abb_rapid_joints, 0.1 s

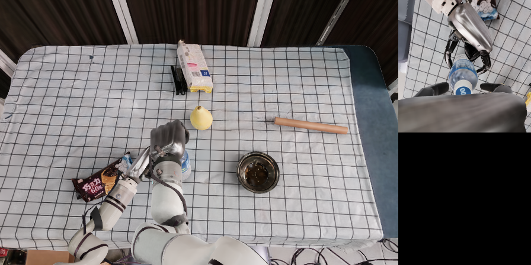R joints 139 -92 -13 -85 57 52 -57, 444 27 193, 1 1 -100, 95 30 1, 53, tips -14 87 127, -26 132 143, -27 81 82, -41 82 70, -57 80 61. L joints -17 -129 -63 -53 -21 -23 112, 442 30 98, 2 -97 -26, 100 2 1, 62, tips -16 81 130, -6 132 149, 9 80 90, 27 80 84, 43 78 76. Camera 209 -42 856, 40 0 -92, -2 -100 -1
T_ROB_R: MoveAbsJ [138.7,-91.5,-12.9,-85.3,57.4,51.6,-56.9], vmax, fine, tool0;
T_ROB_R: g_MoveTo 52.9;
T_ROB_R: Set_thumb [-14.5,87.1,126.8];
T_ROB_R: Set_index [-25.8,131.9,143.0];
T_ROB_R: Set_middle [-26.9,81.0,81.7];
T_ROB_R: Set_ring [-41.5,81.7,70.5];
T_ROB_R: Set_little [-56.5,80.0,60.7];
T_ROB_L: MoveAbsJ [-17.5,-129.2,-63.3,-53.5,-20.7,-23.4,111.7], vmax, fine, tool0;
T_ROB_L: g_MoveTo 62.1;
T_ROB_L: Set_thumb [-15.9,80.8,130.2];
T_ROB_L: Set_index [-6.0,132.2,148.7];
T_ROB_L: Set_middle [9.5,80.3,89.5];
T_ROB_L: Set_ring [26.7,80.4,83.8];
T_ROB_L: Set_little [43.5,77.7,76.2];

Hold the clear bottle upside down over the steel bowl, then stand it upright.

T_ROB_R: MoveAbsJ [131.0,-84.8,-15.9,-97.1,26.6,48.9,-45.7], vmax, fine, tool0;
T_ROB_R: g_MoveTo 59.4;
T_ROB_R: Set_index [-25.8,131.7,143.0];
T_ROB_L: g_MoveTo 18.5;
T_ROB_L: Set_thumb [-15.9,80.1,130.8];
